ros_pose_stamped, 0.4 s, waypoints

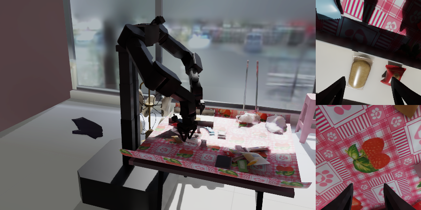R 461 -289 97, -1 1 -100, 44 90 0, 42. L 426 130 76, 2 3 -100, -92 -40 -3, 64. Base. Camera 747 -1612 778, -30 89 -34, 95 32 0
right_pose: {position: {x: 0.4607, y: -0.2894, z: 0.0969}, orientation: {x: -0.226, y: -0.974, z: -0.003, w: 0.008}}
right_gripper: {position: 0.0418}
left_pose: {position: {x: 0.4256, y: 0.1301, z: 0.0761}, orientation: {x: -0.836, y: 0.548, z: 0.002, w: 0.018}}
left_gripper: {position: 0.0637}
base: {forward: 0.0000, left: 0.0000, turn_left: 0.000}

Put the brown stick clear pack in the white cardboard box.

right_pose: {position: {x: 0.4607, y: -0.2894, z: 0.0969}, orientation: {x: -0.226, y: -0.974, z: -0.003, w: 0.007}}
right_gripper: {position: 0.0425}
left_pose: {position: {x: 0.3764, y: -0.0219, z: 0.0764}, orientation: {x: -0.939, y: 0.343, z: -0.006, w: 0.007}}
left_gripper: {position: 0.0685}
